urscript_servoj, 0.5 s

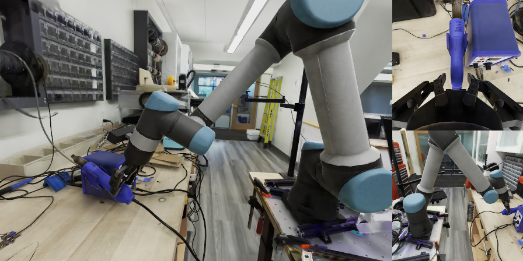R joints -182 -67 117 -166 -95 10, 621 95 95, 44 -10 -89, -22 -98 0, 58. Camera 394 575 375, 4 -98 -20, -100 -5 6
servoj([-3.1692, -1.1639, 2.0374, -2.9041, -1.6615, 0.1708])
rq_move(81)

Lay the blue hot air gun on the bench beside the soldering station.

servoj([-3.1757, -1.1065, 2.0168, -2.9482, -1.6571, 0.1650])
